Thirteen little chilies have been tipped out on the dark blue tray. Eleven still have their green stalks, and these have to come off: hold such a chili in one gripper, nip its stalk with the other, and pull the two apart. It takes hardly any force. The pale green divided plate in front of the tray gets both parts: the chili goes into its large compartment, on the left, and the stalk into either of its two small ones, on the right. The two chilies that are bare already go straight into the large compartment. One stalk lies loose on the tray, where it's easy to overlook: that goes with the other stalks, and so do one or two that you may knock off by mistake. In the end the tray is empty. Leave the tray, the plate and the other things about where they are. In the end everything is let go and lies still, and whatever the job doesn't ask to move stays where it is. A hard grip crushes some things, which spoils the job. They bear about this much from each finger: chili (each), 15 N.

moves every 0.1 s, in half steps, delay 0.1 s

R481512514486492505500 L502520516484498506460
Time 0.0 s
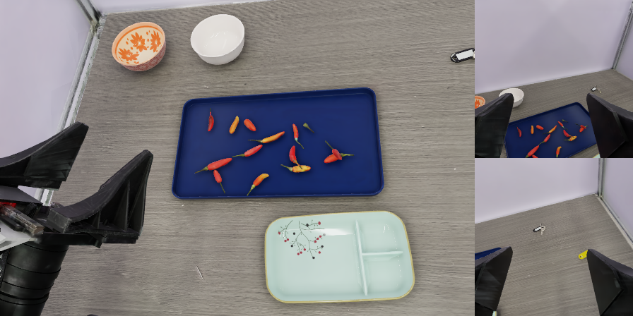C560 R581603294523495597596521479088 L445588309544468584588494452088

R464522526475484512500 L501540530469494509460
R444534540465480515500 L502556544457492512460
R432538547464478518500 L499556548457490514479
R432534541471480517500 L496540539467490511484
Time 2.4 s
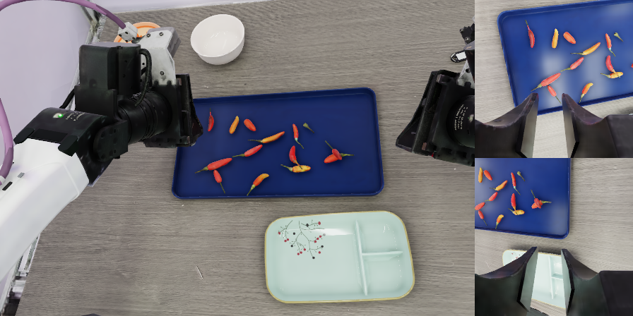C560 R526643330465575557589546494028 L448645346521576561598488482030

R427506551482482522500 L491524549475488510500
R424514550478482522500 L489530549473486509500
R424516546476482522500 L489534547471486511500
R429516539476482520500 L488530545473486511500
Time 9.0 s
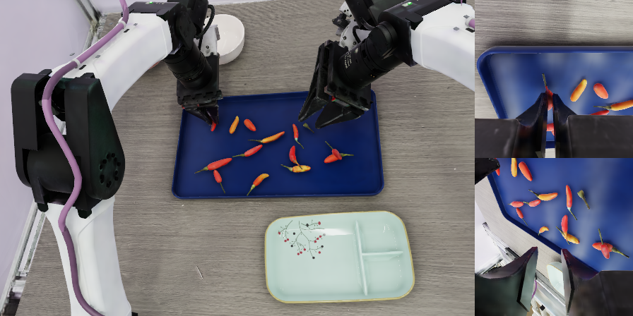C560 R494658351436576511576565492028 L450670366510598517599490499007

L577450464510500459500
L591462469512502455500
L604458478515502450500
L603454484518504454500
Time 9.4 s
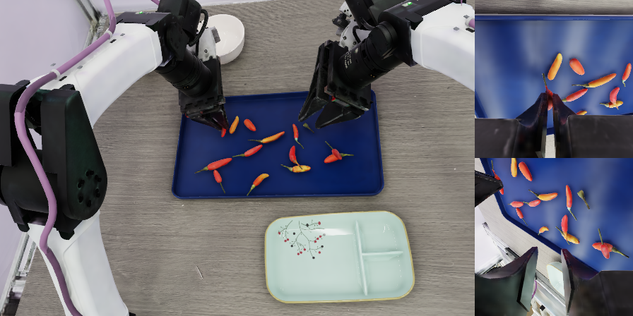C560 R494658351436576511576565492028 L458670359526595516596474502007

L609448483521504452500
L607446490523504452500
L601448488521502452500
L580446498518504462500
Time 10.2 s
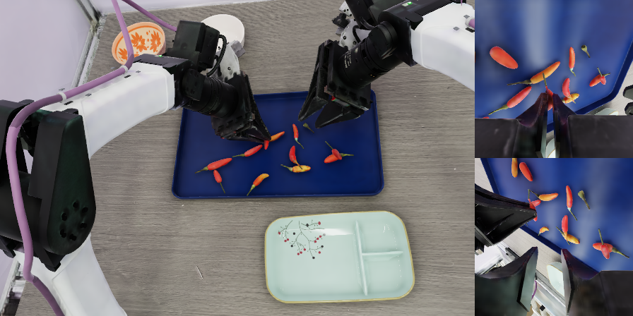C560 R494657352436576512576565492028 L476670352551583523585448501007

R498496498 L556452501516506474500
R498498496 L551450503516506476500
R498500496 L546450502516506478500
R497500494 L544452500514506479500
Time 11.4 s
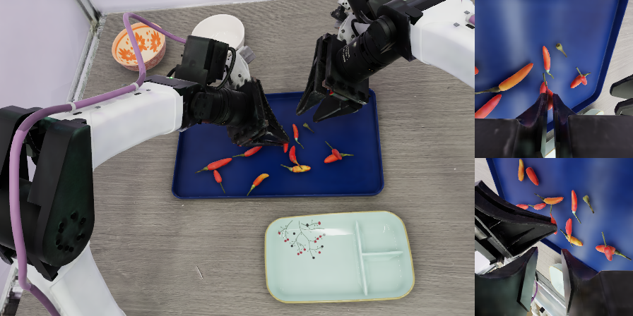C560 R493656353436576513576565493028 L484668350561575526578437498007

R499502494 L516472502507504493500
R497502494 L506490501
R498502496 L500500502
L498502502
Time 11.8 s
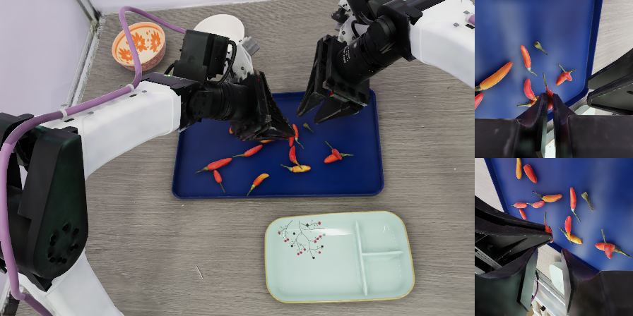C560 R493656352436576512576565492028 L486664350564572528575435494007

L498504502
L498504502
L498504502
L498504502
L498504502
L498504502
L498502502
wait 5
R493504509
R485510515
R480514524
R476510526
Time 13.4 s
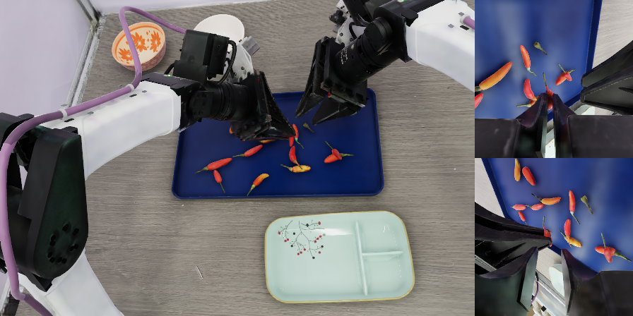C560 R493658353436576511576564491028 L486664350564572528575435494007

R474506525
R474502523
R475506512
R478510502
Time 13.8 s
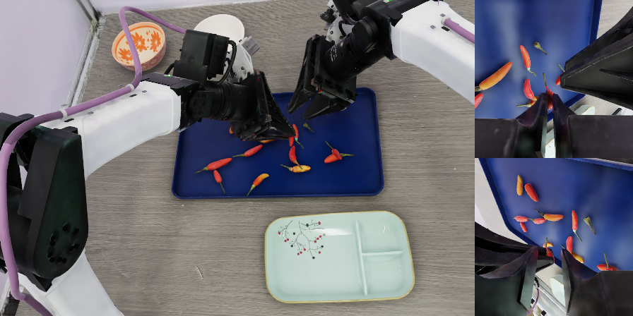C560 R489661358436576512575565492028 L486664350564572528575435494007

R479512494
R484506498
R486506501
R488508503
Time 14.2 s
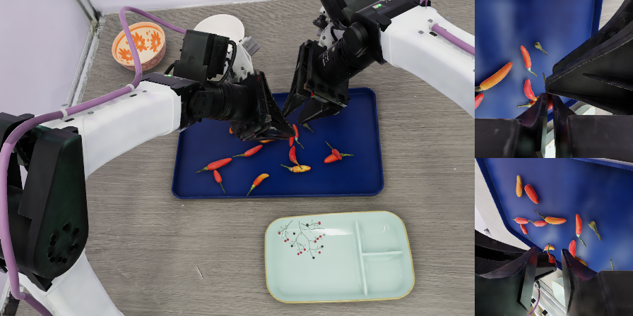C560 R486663357436576510576565491028 L486664351564572528576435494007

R486510505
R484512506
R484516504
R488516503
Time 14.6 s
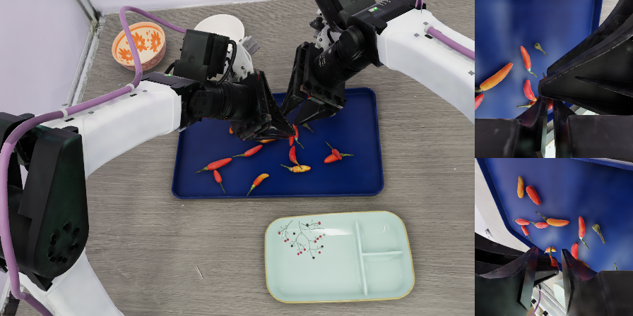C560 R485664357435576510575565491028 L486664351564572528576435494007

R492512503
R496508502
R496508502
R496508502
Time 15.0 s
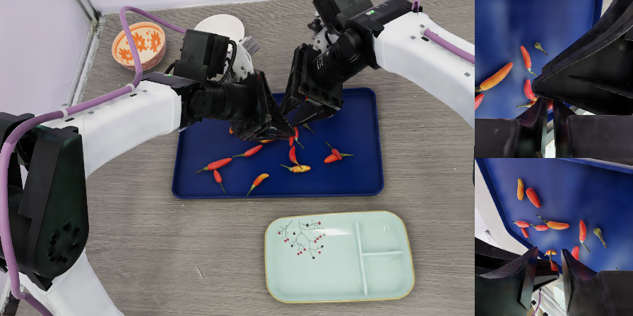C560 R484664357435576510575565491028 L486664351564572528576435494007

R496508502
R498506502
R500506500
R500504500
hold
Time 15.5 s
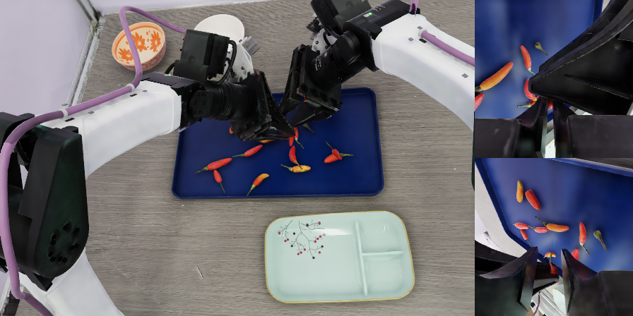C560 R484666357436576511576565492028 L486664351564572528576435495007

hold
hold
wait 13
R500496500500500500472
R500496502500500500472
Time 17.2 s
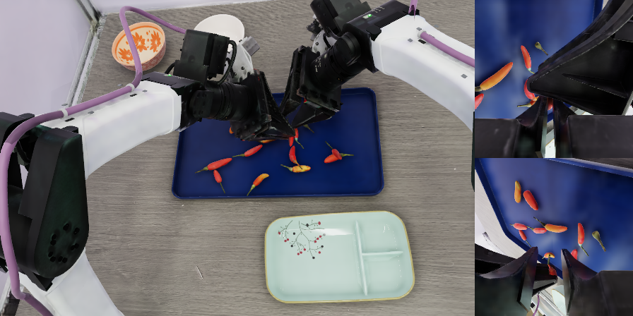C560 R484666357436576511576565492017 L486664351564572528576435495007

R500496502500500500483
R496492500
R496492498
R496494500
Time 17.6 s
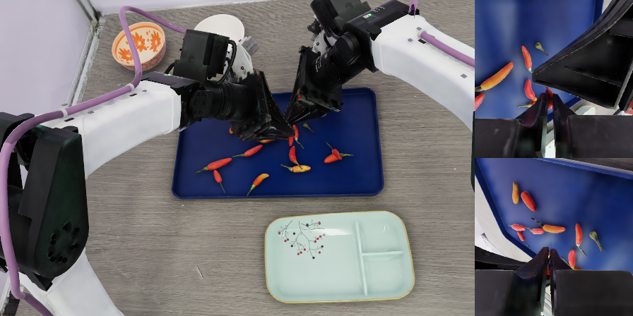C560 R484666357437577511577564492003 L486664351564572528576435495007

R496494500 L500500496
R496494502 L501500492
R496494504 L501500488
R497494506 L498500482
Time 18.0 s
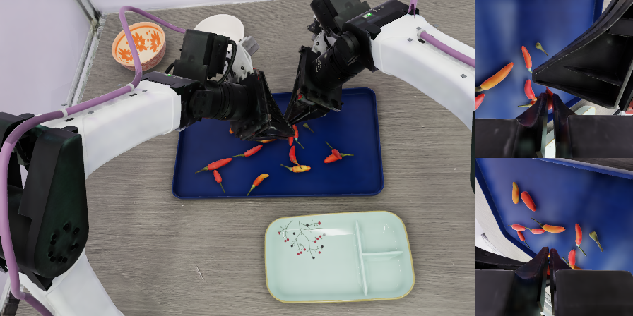C560 R484666357437577511577563491003 L486664351564572528576435495007

R497488510 L499494474
R497484512 L499488466
R520478504 L489484447
R545478492 L479484428
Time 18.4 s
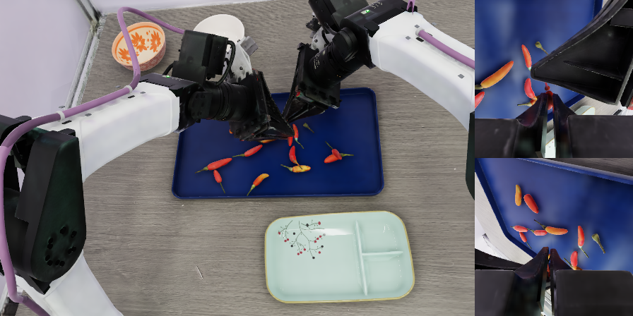C560 R483664359436576512576565492003 L485663349563572528576435495007

R573488467499502492497 L475484412497504510500
R590472457505502487497 L479486404496506518500
R585450468513500489497 L483492409494506525500
R573446465521500486497 L482508399489506531500
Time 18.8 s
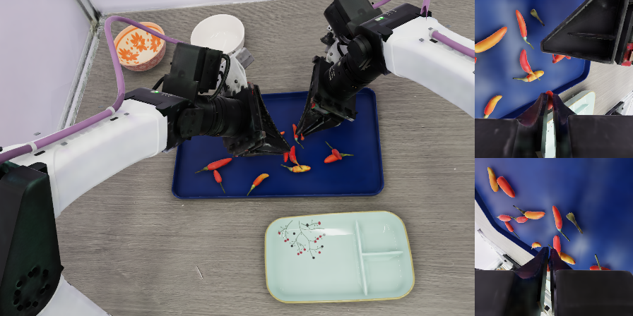C560 R492666351440580506579560486003 L484658338561574528578438493007

R568462453520500482497 L478520394486504538500
R565484441516500478497 L476524396486504538500
R564494437514500477497 L476526394486502538500
R558494436516500476497 L472526394486500540500
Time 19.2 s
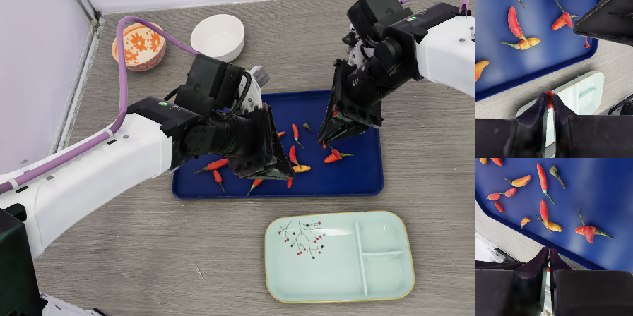C560 R500662342445583509582556487003 L485659326552582522585449490007

R554496436516500476497 L470528400486498538500
R549494429516500474497 L469540405486500540500
R549494429516500474497 L465552409486498542500
R550500431514500477497 L462558417488498539500
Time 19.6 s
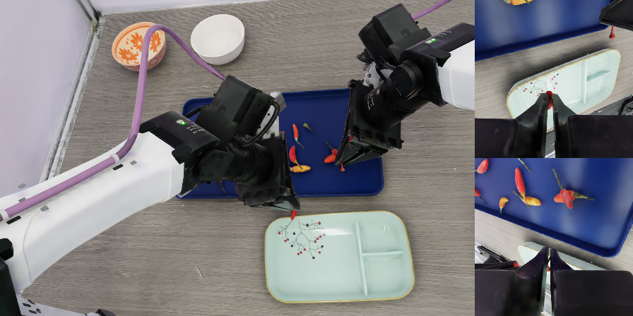C560 R506661330453588512587548489003 L486661314540590517591461489007

R551504429512502475497 L462564439491496531500
R553508427512504475497 L462568463492494523500
R549512429510504475497 L466566481494494517500
R546522431510506475497 L475550490497496510500
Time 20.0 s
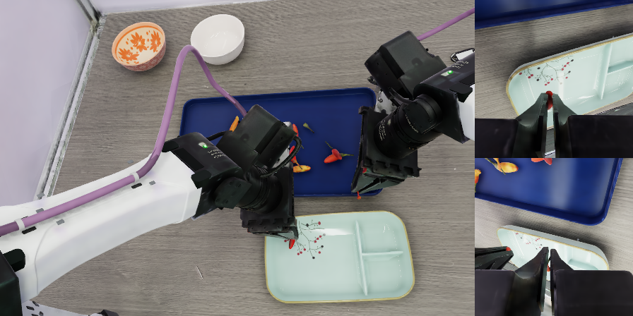C560 R511661318461591513591540492003 L484668306531594513595470490007

R539530444508506477497 L483534494499498506500
R537538448508506477497 L485520495
R534536458506506479497 L485516495501498506500
R530534477508506483497 L481518492499498506500
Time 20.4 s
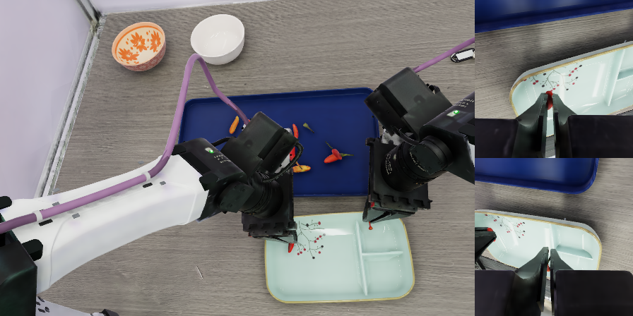C560 R514665308469594514594533492003 L484670307531594514595470490007

R525532493509506489497 L481518492499498506500
R522532502509506491497 L483516492499498506500
R520530502507506491497 L487508495
R520530502505504491497 L494502501
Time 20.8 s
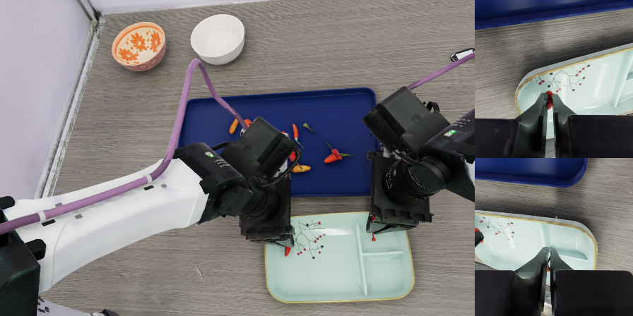C560 R514668308470594516595531491003 L482672306528595513596473491007

R520532500505504491497
R522538496503502492497
R523540494501502490497
R523534494501502490497
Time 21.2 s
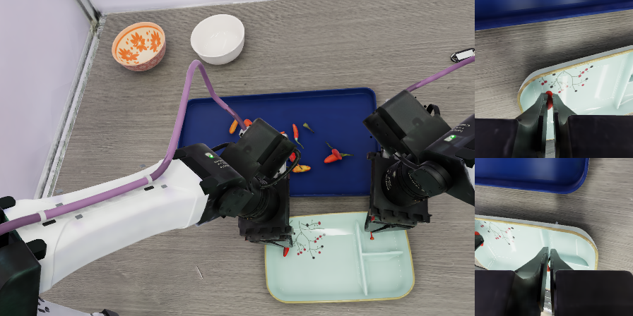C560 R514670308469594518594532491003 L482673306528595513596473491007

R523530494501502490497
R523528494499502490497
R523526492499502490497
R523526492499502490497
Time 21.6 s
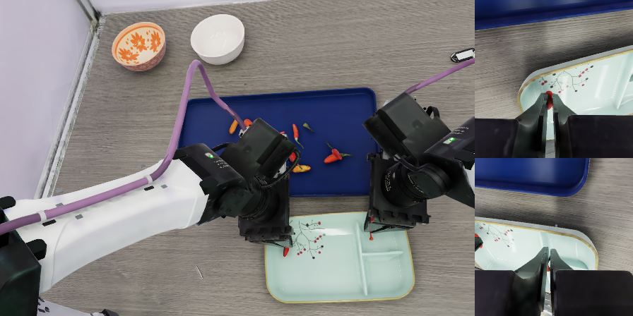C560 R514670309469593518594533491003 L482673306528595513596473491007

R525526492499502490497
R523522494499502490497
R516514498499502492497
R508506503
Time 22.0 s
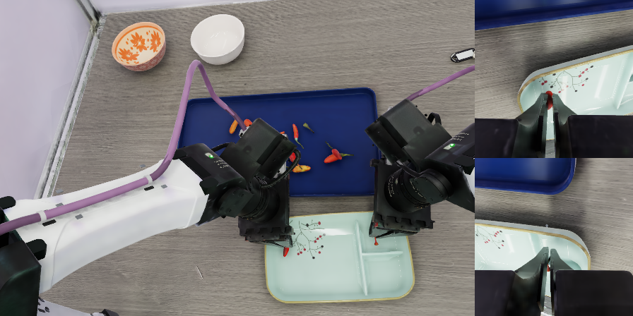C560 R516673307472594517595530491003 L482673306528595513596473491007

R506502501
hold
hold
hold
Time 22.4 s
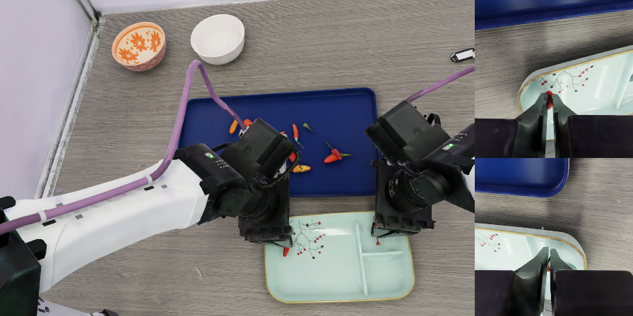C560 R516673308474595518595528490003 L482673306528595513596473491007

R500498498500498500514 L500498498500500500508
R500498498500498500510 L500498498500500500508
R500498498500498500508 L500500498500500500507
hold
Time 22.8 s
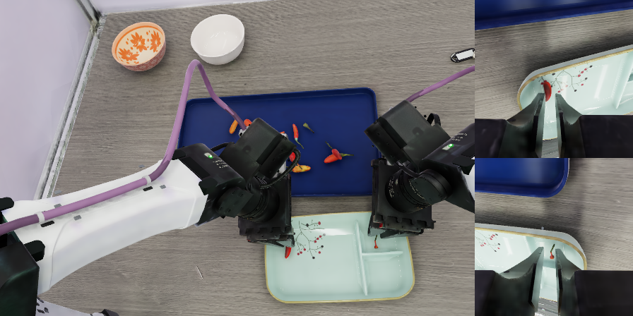C560 R516673308474595518595528490013 L482672306528595514596473491014

R498476500 L498478502
R496452504 L497454506
R486428519509506509500 L494438517502512504500
R474406539522510520500 L495430531505524508500
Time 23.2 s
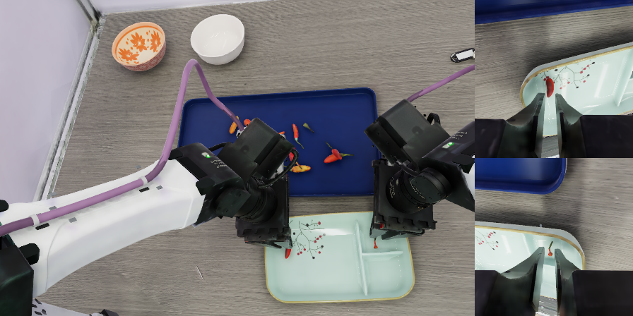C560 R516671308475595517596527491013 L480669305527595513596474492014

R474412539524512524500 L495442531505528508500
R463422556529516529500 L485464532503534514515
R451436575531518533500 L473486533502538518515
R449448577529518531500 L475496533500536518511
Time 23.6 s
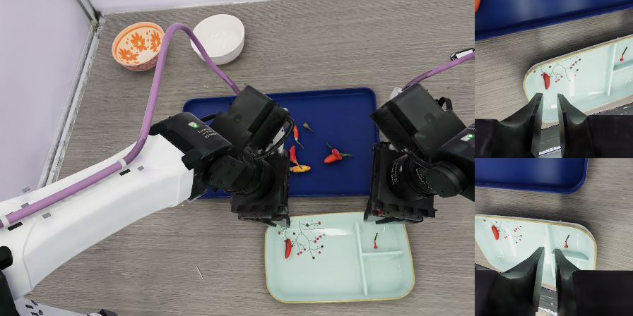C560 R513663312467590528593537491013 L480661312526595514595477480028

R444450588532518535515 L476500541502540518500
R439452594534520537515 L476500545504542516500
R444458590531518533511 L480500542505540514500
R441472592532518535500 L478502546506540516500
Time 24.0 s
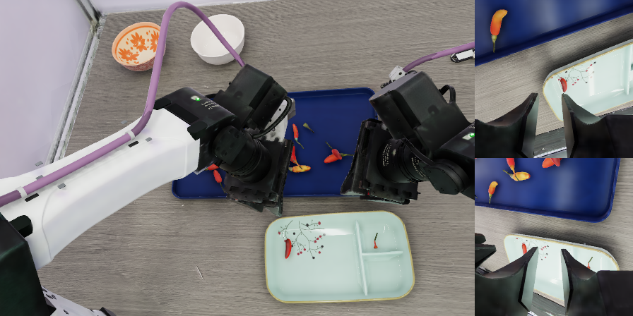C560 R508659321459582540587548490027 L477661317522597512593482468029

R443480594532518535500 L478504546506542516500
R446484588531518533500 L482504546505540514500
R462482566525514526500 L479510548506540516500
R474478545518512518500 L478512544506540516500
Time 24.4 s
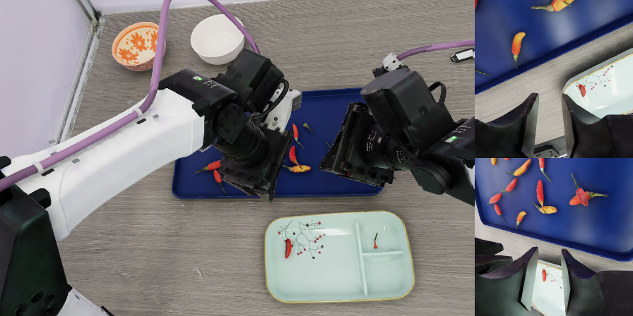C560 R501659332453571552580559491027 L473662324519598511587489452029

R483472532513508515500 L482512544505538514500
R486478523509506511500 L487508533503530512500
R490482517507506509500 L491508529503526510500
R491486515505504508500 L493508527503524508500
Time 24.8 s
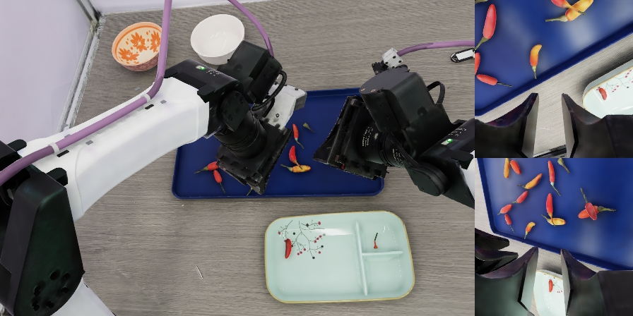C560 R499657334451567556578562492027 L471664328515598511580494441029

R493488513505504506500 L495512527503522508500
R495492509 L495512527503520508500
R496496504 L497512528503520508500
L499510530503520506500
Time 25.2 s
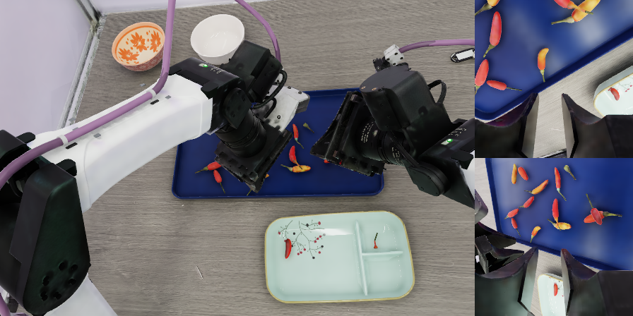C560 R499656335451565558576565492027 L469666330513599510575497434029

L499508530505518506500
L500506524502514504500
L502502520502510502500
L506500520502508502500
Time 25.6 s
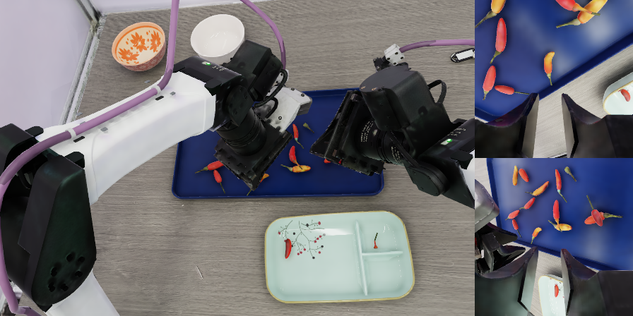C560 R499656336451565558576565492027 L468667331511599510572499431029

L506500518502506500500
L508500517
L508500515
L505502514
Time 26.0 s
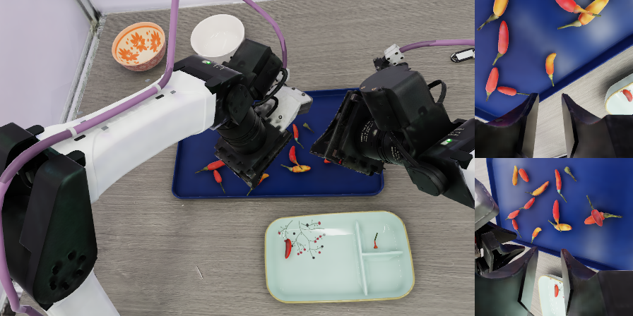C560 R499656336451565558576565492027 L469667333512599511571499430029

L503502508
hold
hold
hold
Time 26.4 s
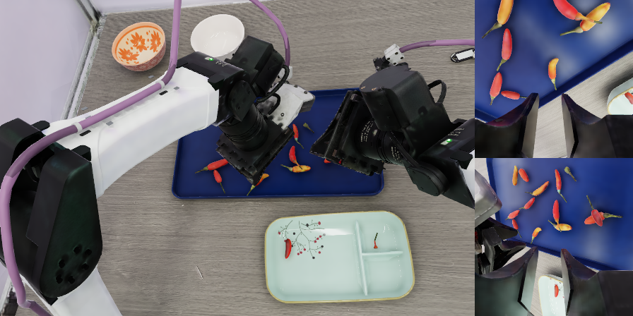C560 R499656336451565558576565492027 L469668334512599511570499429029

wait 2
L506512503
L513522509500498500500
L517530510
L519526512502496500500
L517522508
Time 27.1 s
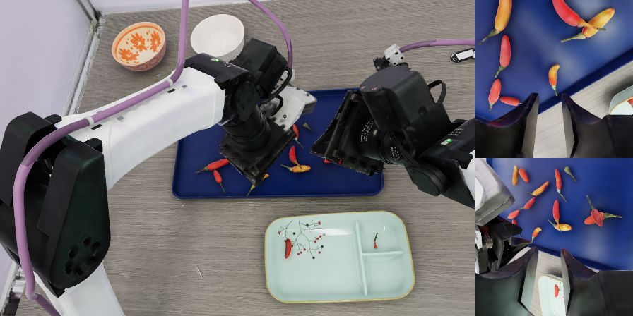C560 R499656336451565558576565492027 L469671334511599509570499429029

L517516506506496497500
L515516505504496498500
L510522501
L508526495
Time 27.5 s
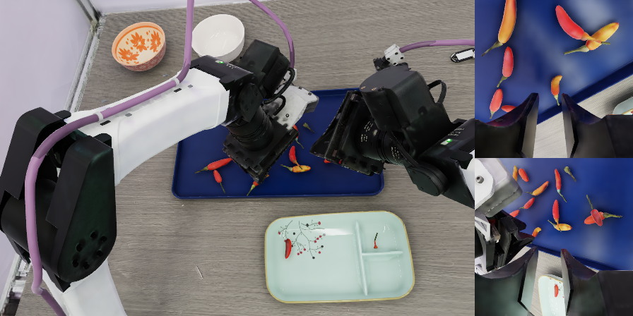C560 R499656336451565558576565492027 L470673336511599511571500429029

L507526493
L505520489
L503518488
L502516484
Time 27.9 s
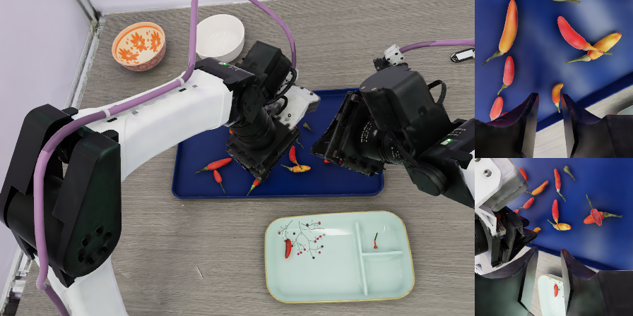C560 R499656336451565558576565492027 L471674337512599512571500429029

L500516482
L500516482
L498516482
L498514484
